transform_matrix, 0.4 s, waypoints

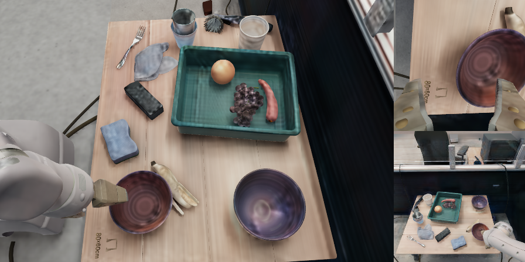R 395 -200 100, 25 5 -97, 95 19 25, 90. Camera 591 -356 724, 3 45 -89, 100 -6 0
matrix: -0.199 0.948 0.248 0.395 0.980 0.193 0.047 -0.200 -0.003 0.252 -0.968 0.100; gripper: 0.090

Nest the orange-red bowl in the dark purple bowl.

matrix: -0.200 0.947 0.253 0.401 0.980 0.193 0.051 -0.199 0.000 0.258 -0.966 0.082; gripper: 0.036
